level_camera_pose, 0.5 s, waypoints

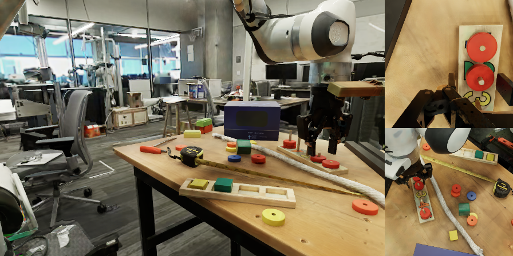R 324 196 593, 1 100 -2, -98 1 -21, 52. Camera 233, 0 21 98, 100 2 0
R581549398501600498402501479052

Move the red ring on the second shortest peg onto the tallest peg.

R579552398500600500403500477052
